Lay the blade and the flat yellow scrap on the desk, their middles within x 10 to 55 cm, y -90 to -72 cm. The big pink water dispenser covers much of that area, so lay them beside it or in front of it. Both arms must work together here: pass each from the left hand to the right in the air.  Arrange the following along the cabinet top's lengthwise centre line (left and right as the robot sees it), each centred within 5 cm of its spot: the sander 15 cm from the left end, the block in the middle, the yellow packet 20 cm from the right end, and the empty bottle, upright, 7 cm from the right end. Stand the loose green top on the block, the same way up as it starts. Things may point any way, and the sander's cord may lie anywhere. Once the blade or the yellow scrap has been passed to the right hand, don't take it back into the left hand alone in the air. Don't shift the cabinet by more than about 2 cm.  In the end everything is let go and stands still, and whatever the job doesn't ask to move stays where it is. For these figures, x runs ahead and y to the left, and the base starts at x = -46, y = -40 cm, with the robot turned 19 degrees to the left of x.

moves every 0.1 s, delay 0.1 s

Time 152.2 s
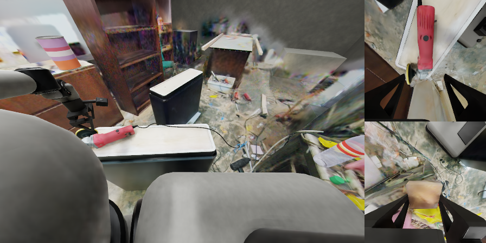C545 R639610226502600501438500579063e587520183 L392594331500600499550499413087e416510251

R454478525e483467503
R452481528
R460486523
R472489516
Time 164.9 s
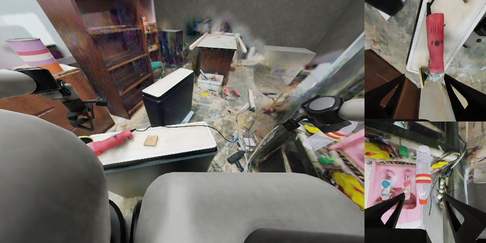C545 R653577324584554498502500600088e606502250 L392593337500600499549499413087e416509256

R500501498
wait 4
R514504498
R528509497
R528507496
R526507497
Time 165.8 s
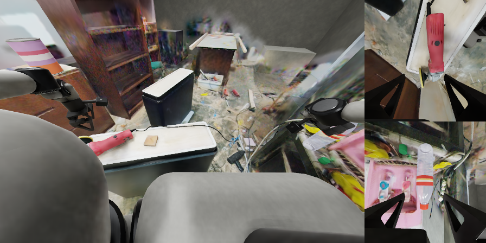C545 R660580323584554496503501600088e607503251 L392593337500600499549499413087e416509256

R525507501501500500500
R521504500e507508501
R516505500e506507500
R516505500
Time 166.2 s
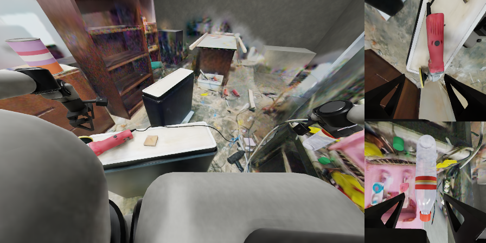C545 R668582323584555496504500600088e608505252 L392593337500600499549499413087e416509256

R518506497
R511501500
R508499503
R508500503
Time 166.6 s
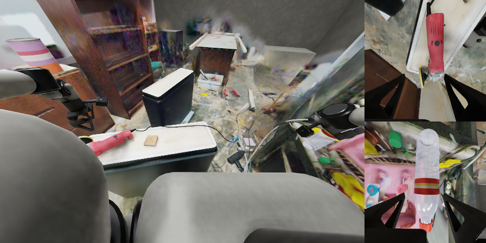C545 R673585322584554496504502600088e609507253 L392593337500600499549499413087e416509256

R509501502
R507501503
R507500503
R507499503
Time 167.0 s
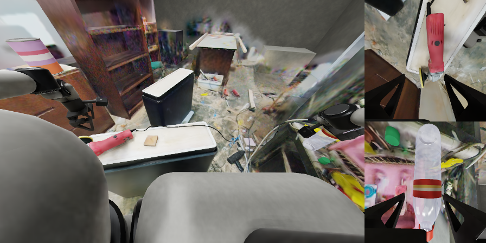C545 R676586321584554495505502600088e609508254 L392593337500600499549499413087e416509256

R506500503
R504499503
R501499504
R500498504
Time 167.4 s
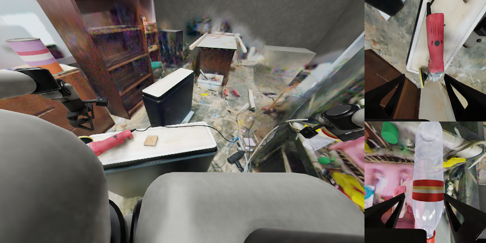C545 R678586321584554495505502600088e610508254 L392593337500600499549499413087e416509256

R500497504501499500461
R500497504501499500461
R500497504501499500474
R500498503501499500492
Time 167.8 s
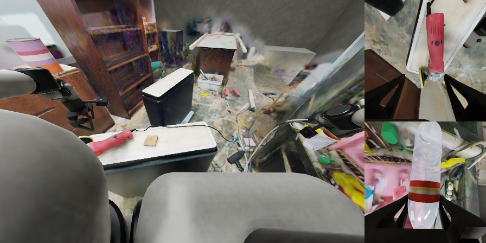C545 R678586321584554495504502600058e610508254 L392593337500600499549499413087e416509256

R500498502500500500492
R500498502500500500492
hold
hold
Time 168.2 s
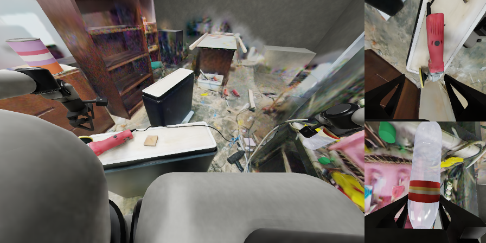C545 R678586322584554496504501600058e610508254 L392593337500600499549499413087e416509256

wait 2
R496488501
R492477502
R481470503
R473471502
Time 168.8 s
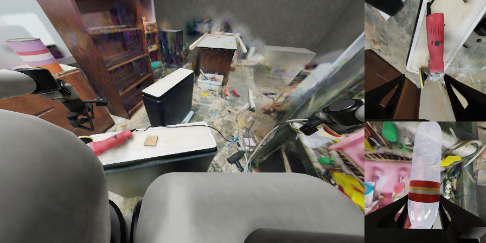C545 R675581323583555496504501600058e609506252 L392593337500600499549499413087e416509256

R459479501500497499490
R451483503501495499490
R443488509501491500490
R442490514501488499490
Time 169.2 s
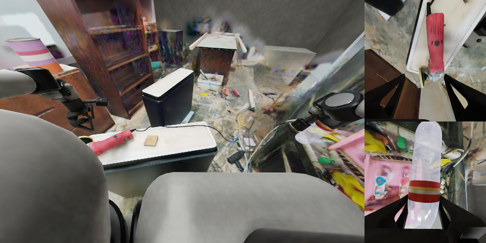C545 R658575325583555500498502600058e607503246 L392593337500600499549499413087e416509256

R440495520501482499490
R439499524501478499490e501500497
R438499527501476499490e502502500
R438502526501476500490
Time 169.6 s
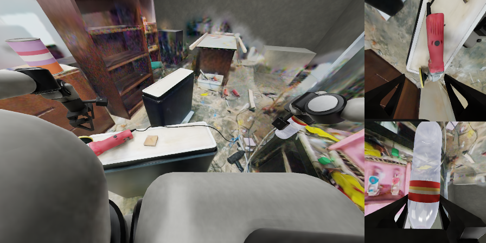C545 R633573333581554522473501596058e606501245 L392593337500600499549499413087e416509256

R440505524500476500490
R437503526500475500490
R434503524500475500490
R433503521500475500490
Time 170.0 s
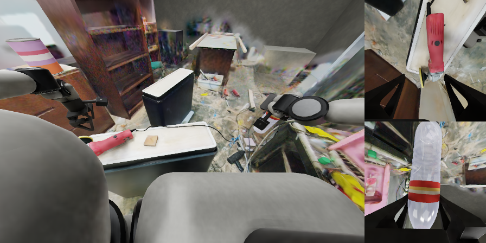C545 R610574343569555547444500583058e606501248 L392593337500600499549499413087e416509256

R432503517500475500490
R431503513500475500490e499502517
R430503509500476500490e499503518
R430505506500476500490
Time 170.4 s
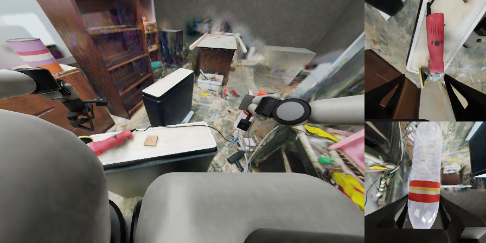C545 R587575350553555565422501563058e605501254 L392593337500600499549499413087e416509256

R429506504500476500490
R428504505501476500490
R432506504500477500490
R437508502500479500490
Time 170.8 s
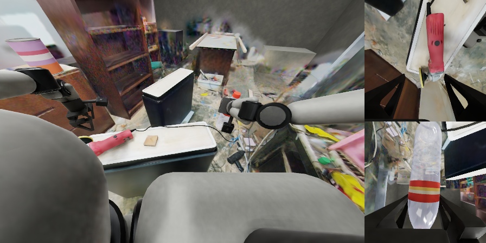C545 R557578353527554579405500532058e602502264 L392593337500600499549499413087e416509256

R448513501500484500490
R457517500500488500490
R472521500500494500490
R480522499
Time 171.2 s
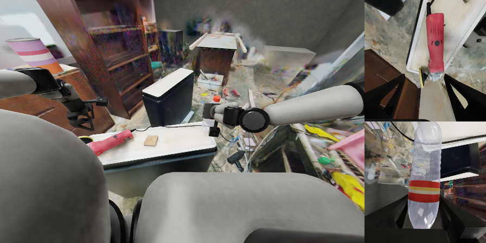C545 R538583353510555583401501512058e597504275 L392593337500600499549499413087e416509256

R488521498
R491521497
R495514499
R498512499
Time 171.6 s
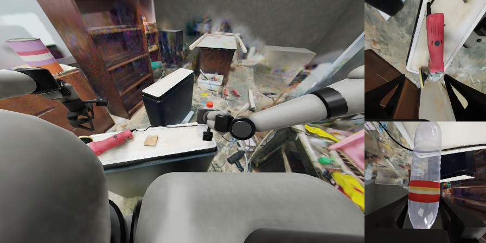C545 R533591353509555583401501510058e594509283 L392593337500600499549499413087e416509256

R500506500
hold
hold
hold
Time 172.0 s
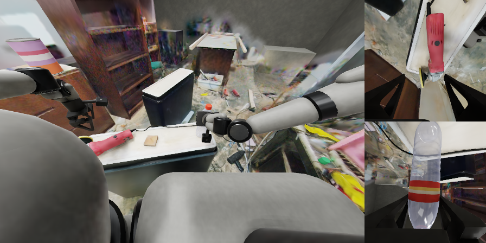C545 R533594353509555583401501510058e593511285 L392593337500600499549499413087e416509256

R501498500
hold
hold
R500499500500499501533
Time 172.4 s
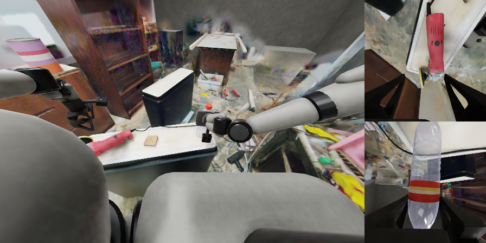C545 R533594353509555583401501511058e593511285 L392593337500600499549499413087e416509256

R500499500500499501533
R500499499500499500524
R500500499500500500506
hold
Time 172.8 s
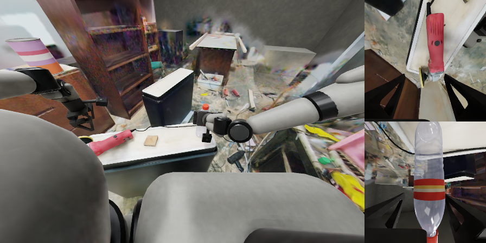C545 R533594353509555583401501510088e594511285 L392593337500600499549499413087e416509256

hold
hold
hold
hold
